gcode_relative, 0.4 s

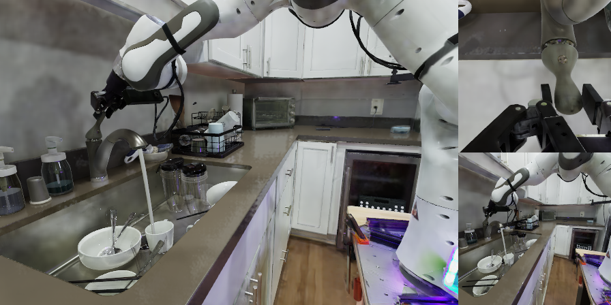R 885 -27 226, 72 -4 -70, 5 100 -1, 35. Camera 239 534 278, 35 -91 -23, -93 -36 0

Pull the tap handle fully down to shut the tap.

G91 G1 X0.5 Y0.3 Z0.0 A0.0 B0.0 C0.0 S35.7
